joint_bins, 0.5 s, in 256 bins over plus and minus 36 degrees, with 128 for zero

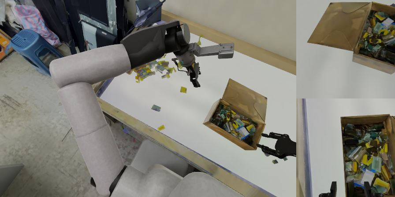R joints 130 80 -119 -106 47 33 75, 364 -228 178, 9 57 -82, 99 -17 0, 44. L joints -125 45 122 -89 -75 36 -49, 493 107 189, 18 -53 -83, -96 -29 -3, 59. Camera 108 162 747, 31 17 -94, 49 -87 1

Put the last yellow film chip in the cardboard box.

128 128 128 128 128 128 128 162 176 170 137 127 167 80 134 217
